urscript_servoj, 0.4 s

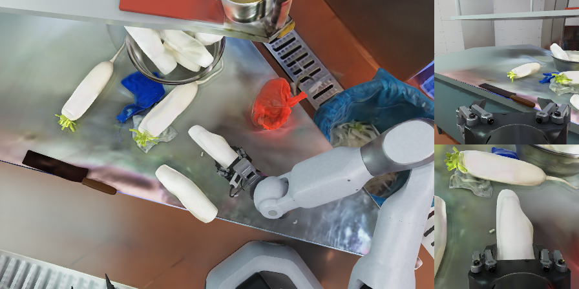R joints -125 -45 69 125 128 4 49, 496 -175 52, 66 1 -75, 15 -98 12, 62. L joints 100 -63 -73 -136 -41 34 22, 412 321 187, 92 -27 -27, -28 -96 1, 90. Camera 323 -23 1260, 17 -12 -98, -59 -81 0
servoj([-2.1894, -0.7897, 1.1967, 2.1875, 2.2260, 0.0772, 0.8470]) # right
rq_move(80) # right
servoj([1.7516, -1.0943, -1.2659, -2.3774, -0.7099, 0.5917, 0.3840]) # left
rq_move(0) # left

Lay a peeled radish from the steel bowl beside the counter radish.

servoj([-2.2480, -0.8175, 1.1780, 2.1707, 2.1749, 0.1292, 0.8514]) # right
rq_move(196) # right
